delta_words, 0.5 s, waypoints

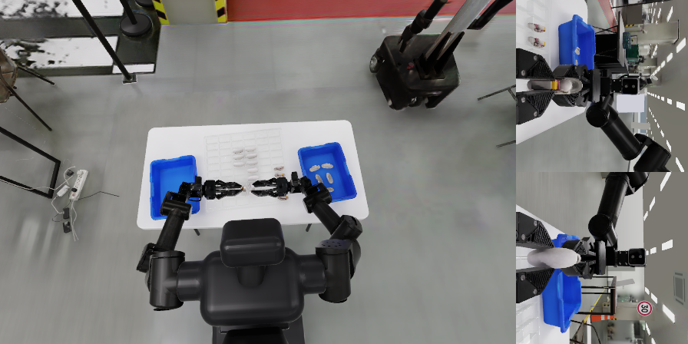R -23 1164 376, -100 0 -6, -6 1 100, 22. L -89 1152 372, 99 13 7, 7 0 -100, 12. Camera 1328, 0 93 37, 100 0 0

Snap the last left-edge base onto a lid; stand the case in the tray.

R left 1 ccw 1 close 22 L right 10 tipaway 1 cw 1 tipright 7 close 12
